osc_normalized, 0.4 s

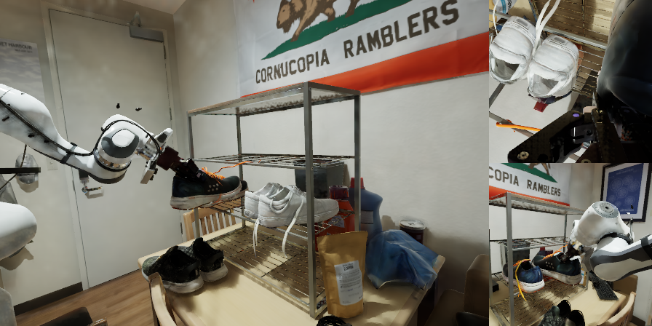R 556 59 366, 68 -38 -62, 12 90 -42, 7. Camera 110 -657 514, 67 73 -12, 73 -68 -6

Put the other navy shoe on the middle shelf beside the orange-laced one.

[0.316, 0.009, -0.060, -0.011, -0.028, -0.015, 1.00]
